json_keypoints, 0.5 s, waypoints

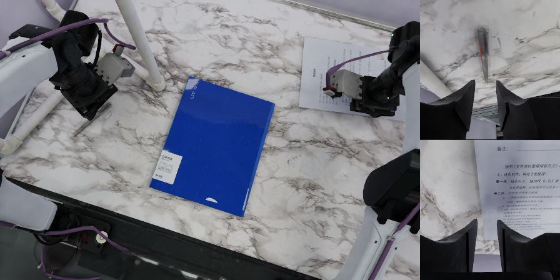R 502 -335 36, -1 0 -100, 99 15 -1, 32. L 277 347 58, -2 0 -100, -48 -87 1, 32. Camera 129 -11 748, 23 7 -97, 29 -96 0
{"right": {"points": [503.2, -334.9, 155.5, 476.1, -339.2, 35.9, 527.0, -331.3, 35.2]}, "left": {"points": [279.1, 347.3, 178.4, 264.4, 324.3, 58.7, 289.5, 369.6, 58.1]}}

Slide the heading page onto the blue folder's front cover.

{"right": {"points": [497.7, -334.8, 144.3, 470.1, -339.1, 24.8, 520.8, -331.4, 23.9]}, "left": {"points": [279.5, 347.9, 158.3, 266.2, 325.0, 38.5, 289.4, 370.4, 38.1]}}
